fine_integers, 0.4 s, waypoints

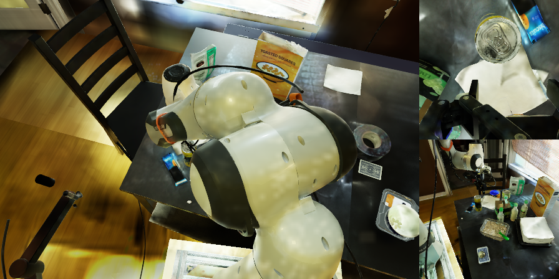R 472 274 171, 5 3 -100, -10 99 2, 81. Camera 8 126 1035, 46 6 -89, 12 -99 0
47161,27429,17108,-1501,30877,399,8063

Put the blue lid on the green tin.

61819,32914,12902,-1770,29892,115,8760
